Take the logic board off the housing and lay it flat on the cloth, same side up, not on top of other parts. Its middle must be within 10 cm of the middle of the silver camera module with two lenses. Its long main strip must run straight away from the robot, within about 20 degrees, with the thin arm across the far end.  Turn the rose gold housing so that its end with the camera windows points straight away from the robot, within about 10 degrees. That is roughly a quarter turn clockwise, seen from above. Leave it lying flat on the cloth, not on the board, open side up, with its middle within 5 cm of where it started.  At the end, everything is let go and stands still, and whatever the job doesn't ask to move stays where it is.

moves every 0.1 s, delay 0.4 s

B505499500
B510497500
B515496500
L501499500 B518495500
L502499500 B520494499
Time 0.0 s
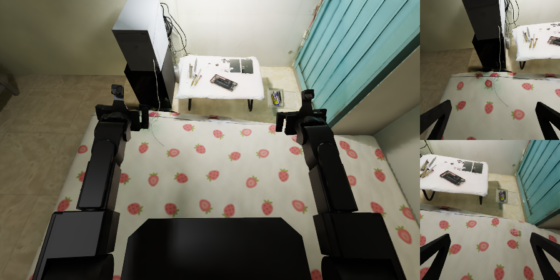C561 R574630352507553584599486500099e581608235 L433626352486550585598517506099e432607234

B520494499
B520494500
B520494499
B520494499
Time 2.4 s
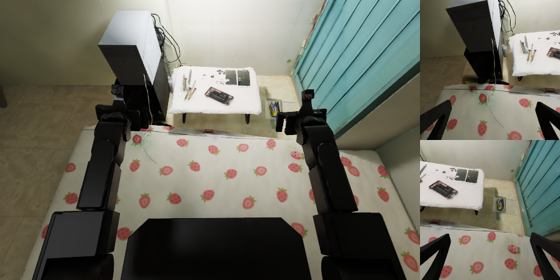C561 R574630352507553584599486500099e581608234 L433626352486550585598517506099e432607234

B520494499
B520494499
B520494500
B520494500
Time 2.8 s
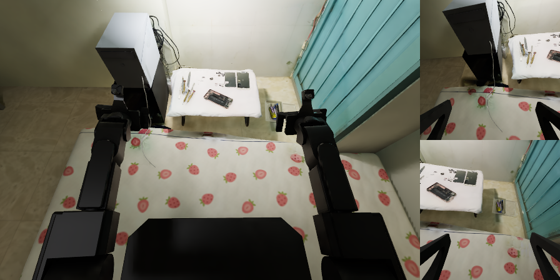C561 R574630352507553584599486500099e581608234 L433626352486550585598517506099e432607234

B520494499
B520494499
B520493499
B520493499
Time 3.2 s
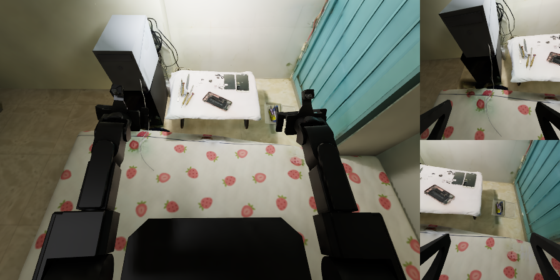C561 R574630352507553584599486500099e581608234 L433627352486550585598517506099e432607234

B521493500
B521494500
B521494499
B520494499
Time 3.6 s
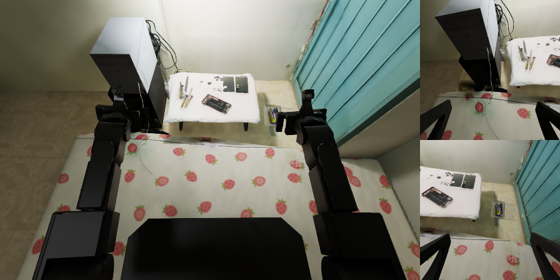C561 R574630352507553584599486500099e581608234 L433627352486550585598517506099e432607234

B520494499
B520494499
B520494500
B520494499
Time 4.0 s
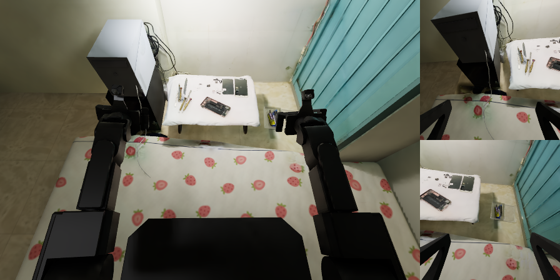C561 R574630352507553584599486500099e581608234 L433627352486550585598517506099e432607234

B520494499
B520494500
B520494499
B520494499
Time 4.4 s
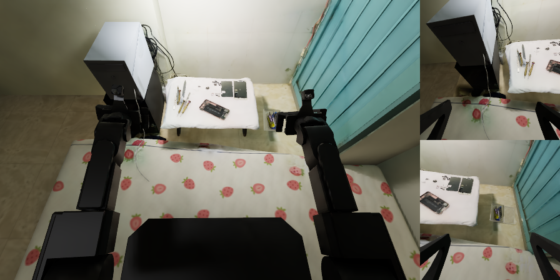C561 R574630352507553584599486500099e581608234 L433627352486550585598517506099e432607234

B520494499
B520494499
B520494500
B520494500
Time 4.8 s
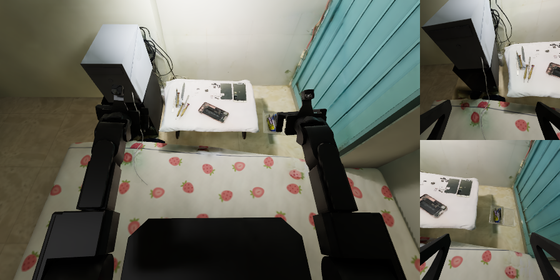C561 R574630352507553584599486500099e581608234 L433627352486550585598517506099e432607234

B520493499
B521493499
B521493499
B521494499
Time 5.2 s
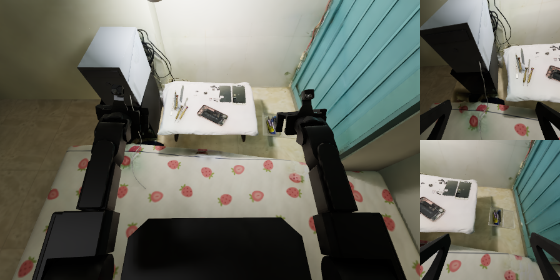C561 R574630352507553584599486500099e581608234 L433627352486550585598517506099e432607234

B520494499
B520494500
B520494500
B520494499
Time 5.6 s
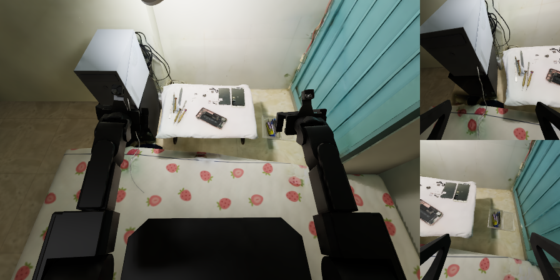C561 R574630352507553584599486500099e581608234 L433627352486550585598517506099e432607234

B520494499
B520494499
B520494500
B520494500
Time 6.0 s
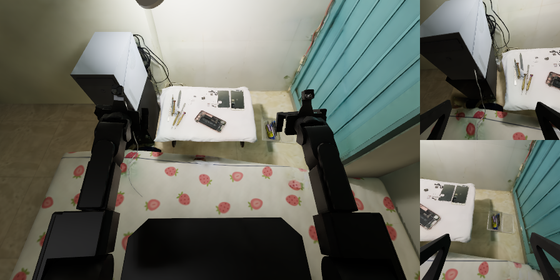C561 R574630352507553584599486500099e581608234 L433627352486550585598517506099e432607234

B520494499
B520494499
B520494499
B520494499
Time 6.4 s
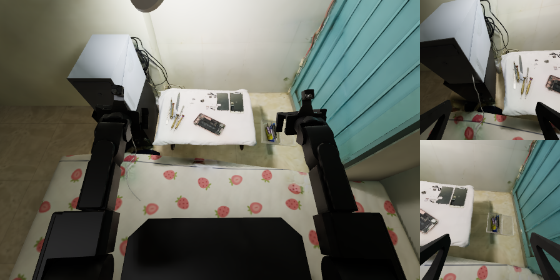C561 R574630352507553584599486500099e581608234 L433627352486550585598517506099e432607234

B520494499
B521494500
B521494500
B521494499
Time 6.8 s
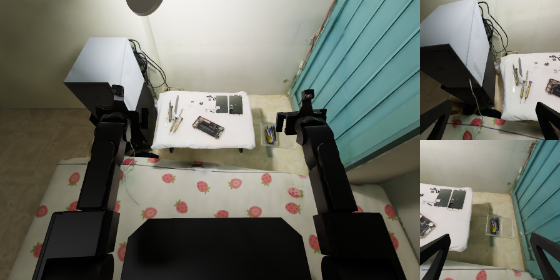C561 R574630352507553584599486500099e581608234 L433627352486550585598517506099e432607234

B520493499
B520493499
B520493499
B520494500
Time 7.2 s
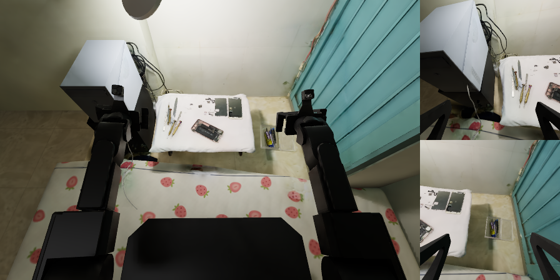C561 R574630352507553584599486500099e581608234 L433627352486550585598517506099e432607234

B520494500
B520494499
B520494499
B520494500
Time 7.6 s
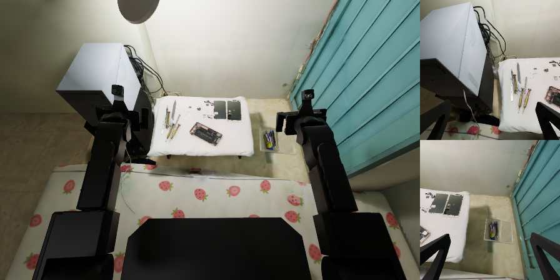C561 R574630352507553584599486500099e581608234 L433627352486550585598517506099e432607234

B520494499
B520494499
B520494499
B520494499
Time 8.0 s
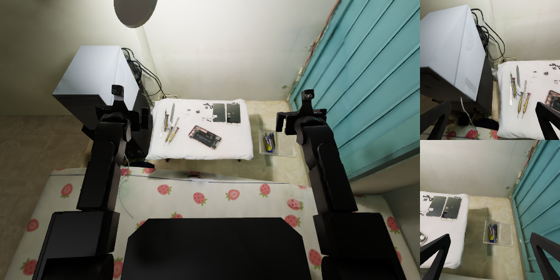C561 R574630352507553584599486500099e581608234 L433627352486550585598517506099e432607234

B520494500
B521494500
B521494499
B521494499
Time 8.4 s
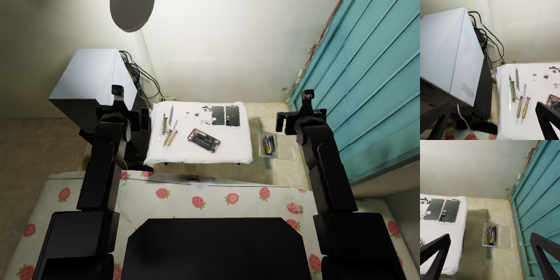C561 R574630352507553584599486500099e581608234 L433627352486550585598517506099e432607234

B520494499
B520494499
B520494499
B520494500
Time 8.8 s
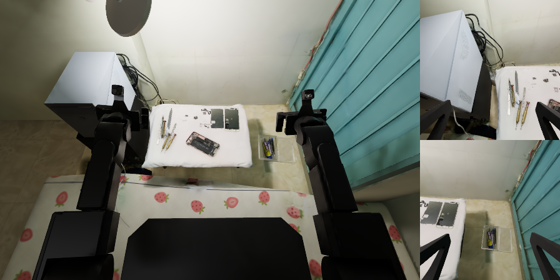C561 R574630352507553584599486500099e581608234 L433627352486550585598517506099e432607234

B520494500
B520493499
B520493499
B520493499
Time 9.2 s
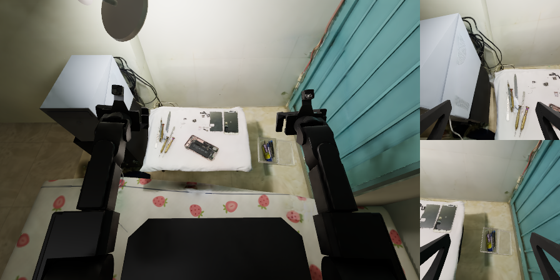C561 R574630352507553584599486500099e581608234 L433627352486550585598517506099e432607234

B520494499
B520494500
B520494500
B520494499
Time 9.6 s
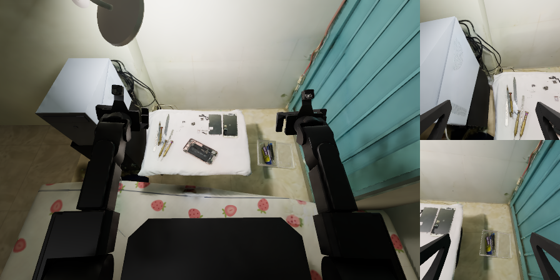C561 R574630352507553584599486500099e581608234 L433627352486550585598517506099e432607234

B520494499
B521494499
B521494499
B521494500
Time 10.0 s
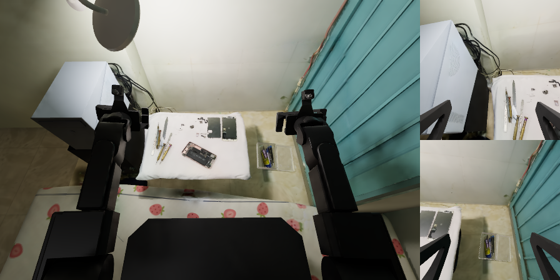C561 R574630352507553584599486500099e581608234 L433627352486550585598517506099e432607234

B520494500
B520494499
B520494499
B520494500
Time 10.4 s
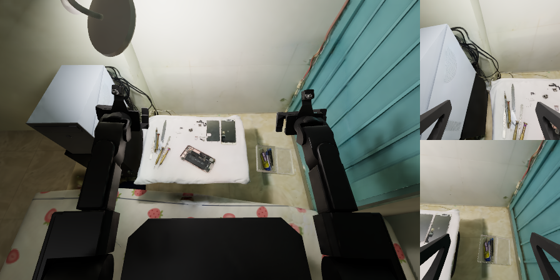C561 R574630352507553584599486500099e581608234 L433627352486550585598517506099e432607234

B520494499
B520494499
B520494499
B520494499
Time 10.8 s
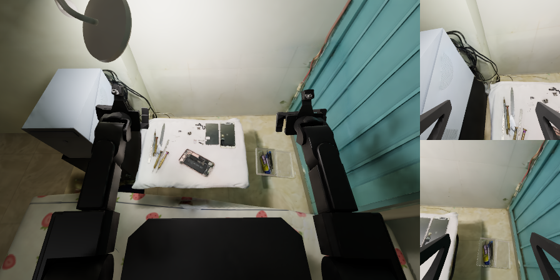C561 R574630352507553584599486500099e581608234 L433627352486550585598517506099e432607234

B520494499
B520494500
B520494500
B520493499
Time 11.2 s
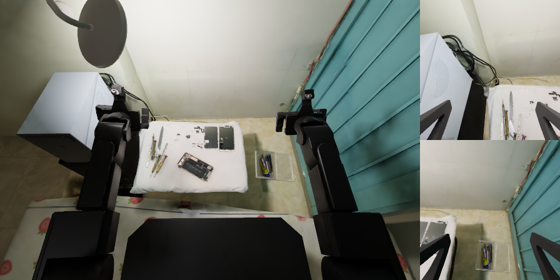C561 R574630352507553584599486500099e581608234 L433627352486550585598517506099e432607234

B520493499
B521493499
B521494499
B521494500
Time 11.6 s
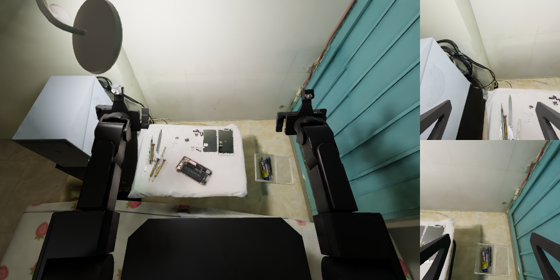C561 R574630352507553584599486500099e581608234 L433627352486550585598517506099e432607234

B520494499
B520494499
B520494500
B520494500
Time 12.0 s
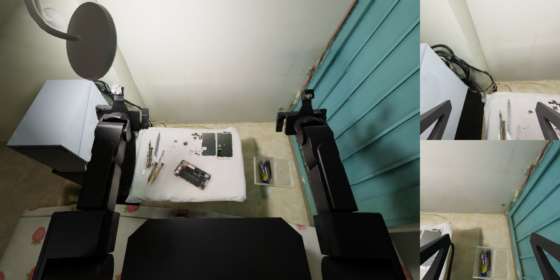C561 R574630352507553584599486500099e581608234 L433627352486550585598517506099e432607234

B520494499
B520494499
B520494499
B520494499
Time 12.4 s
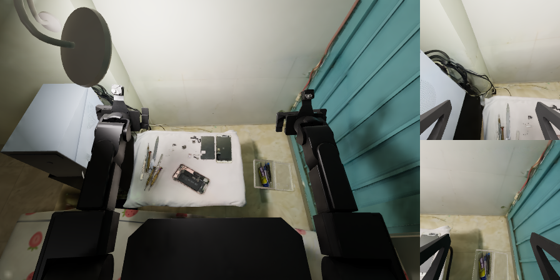C561 R574630352507553584599486500099e581608234 L433627352486550585598517506099e432607234

B516495500
B511496500
B506498500
hold
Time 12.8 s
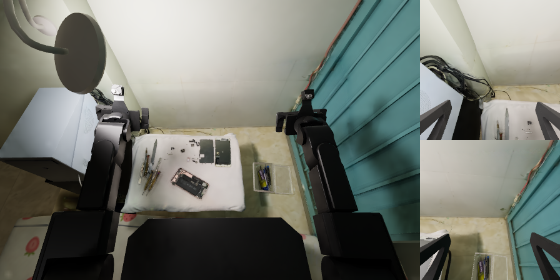C561 R574630352507553584599486500099e581608234 L433627352486550585598517506099e432607234

hold
hold
L506507495498506503500
L513515489495511506500
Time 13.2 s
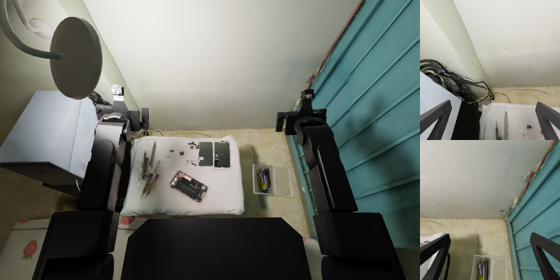C561 R574630352507553584599486500099e581608234 L433627352486550585598517506099e432607234

L514521485493515509500
L512520485493516510500
L509517487493516510500
L510517488492516510500
L510519487492516510500
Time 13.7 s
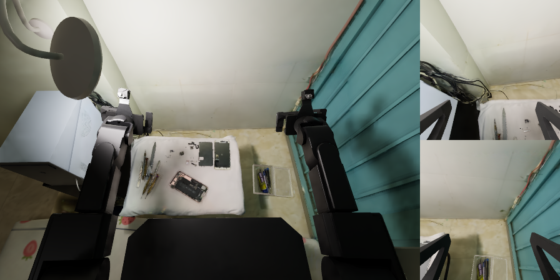C561 R574630352507553584599486500099e581608234 L437629351491552585598520498099e431606233

L510520487492516510500
L509520488492516510493
L508519490493516510493
L508518491493515510491
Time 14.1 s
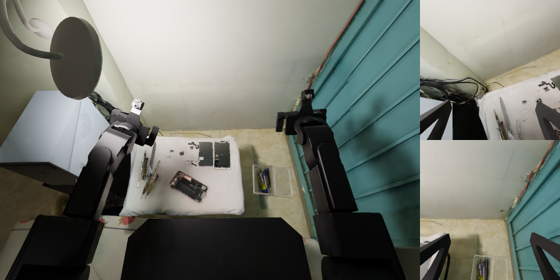C561 R574630352507553584599486500099e581608234 L444636345506561579590531469099e421603232

L508515494494515510495
L509512496494516510492
L509514494494516510495
L507514495494516510492
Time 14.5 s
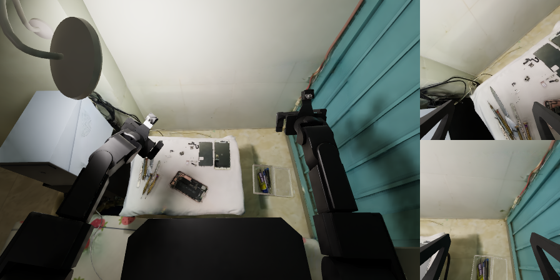C561 R574630352507553584599486500099e581608234 L450646338516571568575536445091e415600233

L508515493493516510494
L507515495494516510492
L508515495494516510495
L507515495494515510492
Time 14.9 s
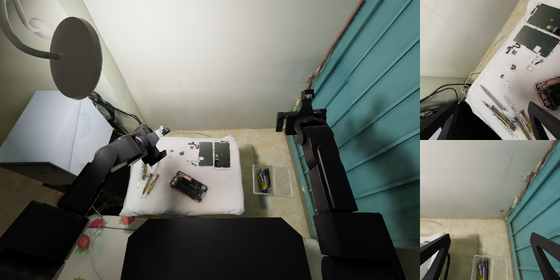C561 R574630352507553584599486500099e581608234 L456652333521580556555538426080e411597239

L508514495494515509495
L508515495494516510492
L510515495494516510495
L511515495494516509492
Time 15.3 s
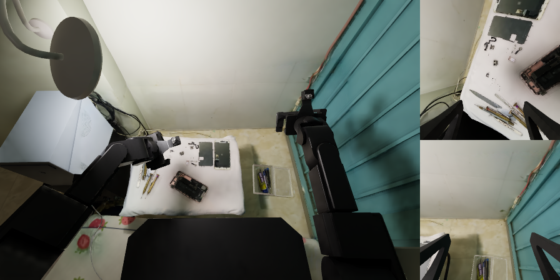C561 R574630352507553584599486500099e581608234 L461659328523588542530535411069e410595246

L515514495494516508495
L515515495493516509492
L513515495494516509495
L512516497494516509492
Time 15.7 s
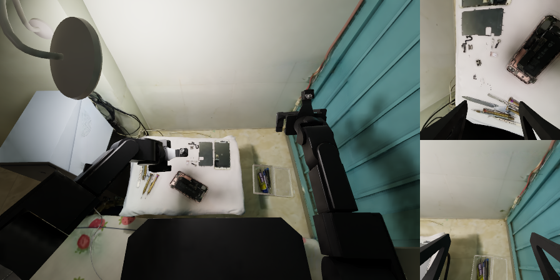C561 R574630352507553584599486500099e581608234 L464666323519594528504528404059e412592255

L511518495493516509495
L509519497493516509492
L508519499494516510495
L503521502496511508493
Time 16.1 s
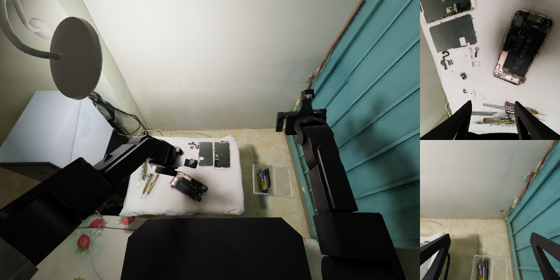C561 R574630352507553584599486500099e581608234 L470673318513598514478517404048e418591265

L501520504498505505500
L495518504499502504500
L494514504500502503500
L496509507501502503500
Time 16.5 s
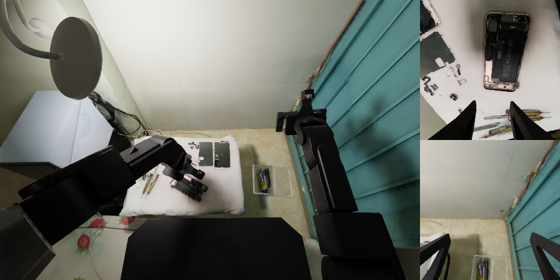C561 R574630352507553584599486500099e581608234 L475682314505600502455504411038e427589275

L499506508
L500504509
L498504509
L497504509
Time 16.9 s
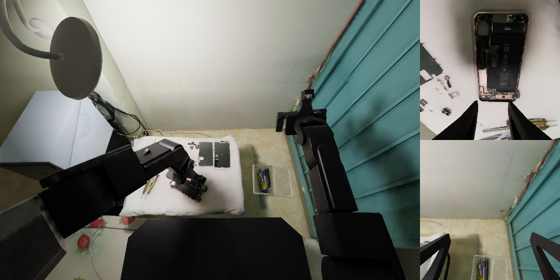C561 R574630352507553584599486500099e581608234 L475689313502600499451500413035e434589279

L498504509
L499502509
L499499508
L498497509
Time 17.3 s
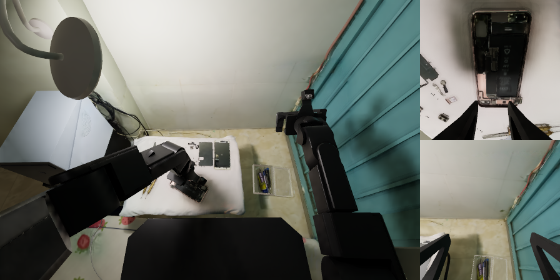C561 R574630352507553584599486500099e581608234 L475693312501600499451500413035e437590280

L499496509
L499496509
L499496509
L499496509
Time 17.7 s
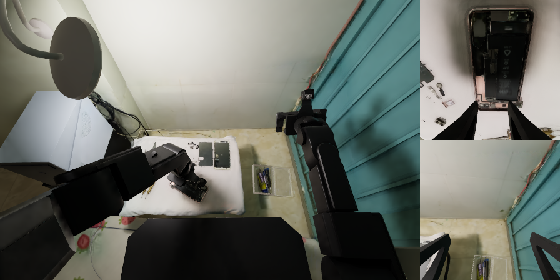C561 R574630352507553584599486500099e581608234 L475695312501600499451500413035e439590280

L499497508
L501498504
hold
hold
hold
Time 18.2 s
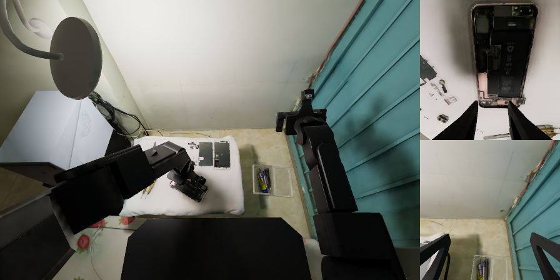C561 R574630352507553584599486500099e581608234 L475694314501600500451500413035e439589281

hold
L502504497
L504509495
L505514491498500501500
L503516489
L501515491
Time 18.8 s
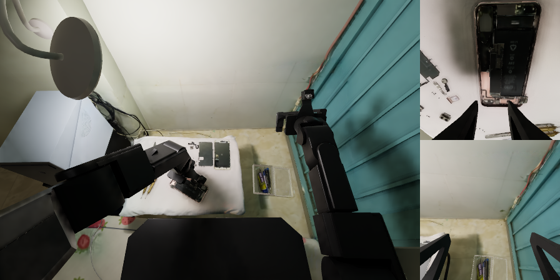C561 R574630352507553584599486500099e581608234 L475694315500600501450501413035e440589281

L497510492
L495509493
L496509495
L498510494
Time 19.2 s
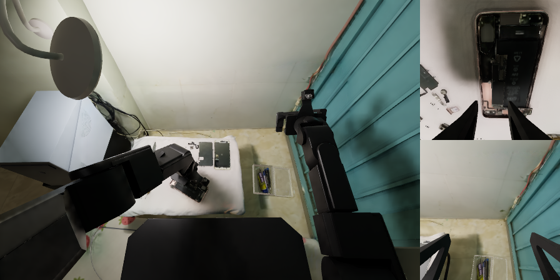C561 R574630352507553584599486500099e581608234 L478698314501600500450501414035e446590282

L499509495
L498508495
L496508496
L496505498
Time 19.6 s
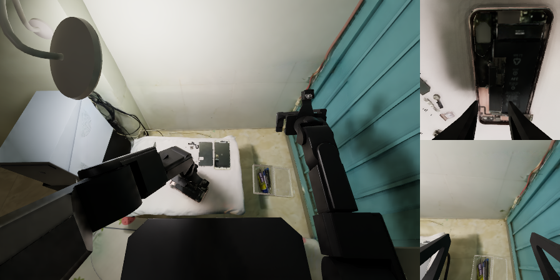C561 R574630352507553584599486500099e581608234 L478701313500600500450500413035e449590282

L496502498
L498500500
hold
hold
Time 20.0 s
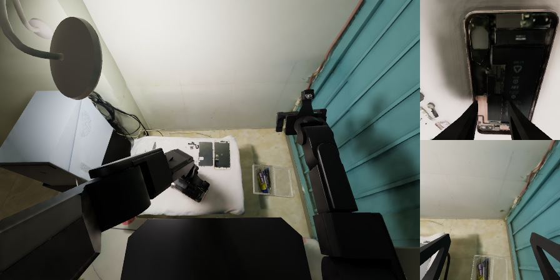C561 R574630352507553584599486500099e581608234 L478703312500600500450500413035e454590282

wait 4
L499501500
L499502500
L500503499
L503502500
L503501500500501500495
L502500501501501500495
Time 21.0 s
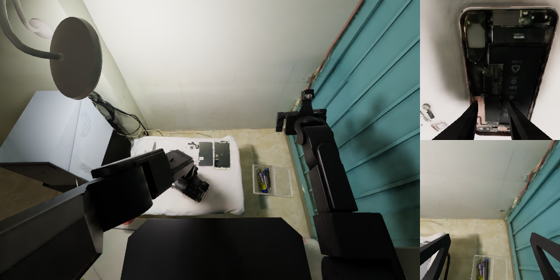C561 R574630352507553584599486500099e581608234 L477704312500600499451499413035e455590282

L502500501501500500490
L503500499500500499490
L503500499500500499490
L503500499500500499490
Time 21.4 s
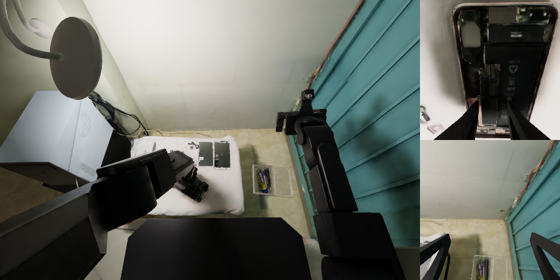C561 R574630352507553584599486500099e581608234 L477705312499600499450499413032e457590283

L503500499500500499491
L502500498500500499492
L502500498499500499495
L503500498499500499495
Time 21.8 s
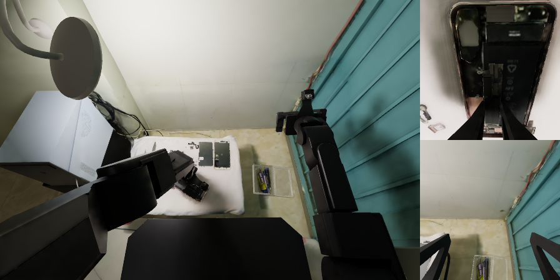C561 R574630352507553584599486500099e581608234 L477705312499600499450499413017e457590283

L500500499500500500505
hold
hold
hold
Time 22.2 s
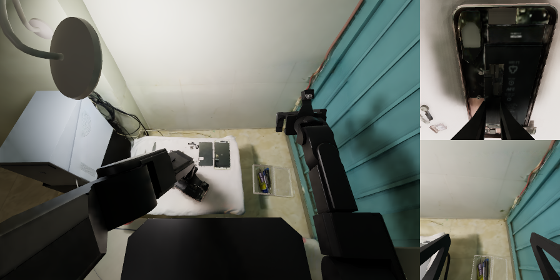C561 R574630352507553584599486500099e581608234 L477705312500600499450499413015e457590283

L500496500
L498493500
L499486503500505499500
L497482503500510499500
L498484511501516498500
L496489515501520499500
L489492523502519501500
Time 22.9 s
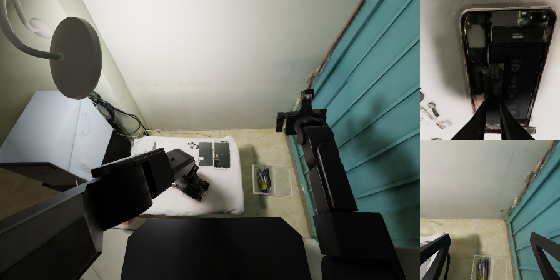C561 R574630352507553584599486500099e581608234 L478704313499600500449500414015e455590283

L489492528503519500500
L482495525502519502500
L477498522501518503500
L480498522501518503500
